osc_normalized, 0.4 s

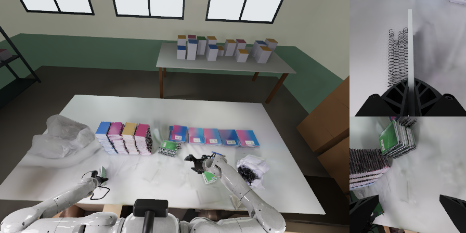R 410 -188 226, 36 61 -71, -36 -61 -71, 88. L 341 460 60, 49 10 -87, 28 -96 5, 6. Camera -57 -70 1206, 69 0 -72, 3 -100 3

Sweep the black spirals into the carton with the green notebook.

[0.000, 0.000, 0.000, 0.000, 0.000, 0.000, -1.00, -0.048, 0.207, 0.002, 0.027, 0.008, 0.501, 0.93]
